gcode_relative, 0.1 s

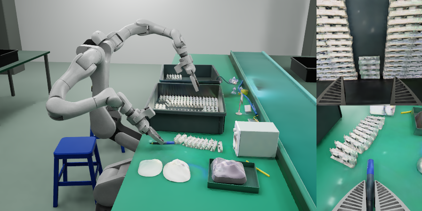R 390 -236 43, 67 11 -74, 17 -98 0, 15. L 593 313 202, 42 -4 -91, 8 100 0, 100. Camera 534 -1766 818, -10 93 -34, 99 10 0

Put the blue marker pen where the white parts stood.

T1 G91 G1 X-0.9 Y0.4 Z-4.4 A0.0 B0.0 C0.0 S11.9
T2 G91 G1 X0.0 Y0.0 Z0.0 A0.0 B0.0 C0.0 S101.4
